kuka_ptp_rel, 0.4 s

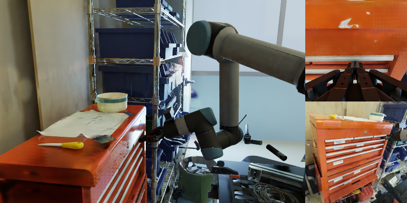R joints -216 -15 109 -245 -52 -19, 652 -126 207, 92 8 -39, 9 -100 0, 1. Camera 370 791 581, 25 -94 -22, -97 -25 0

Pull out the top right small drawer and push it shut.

PTP_REL {A1 -1.36, A2 0.79, A3 1.69, A4 -1.96, A5 1.18, A6 -0.85}
GRIP(0.2)
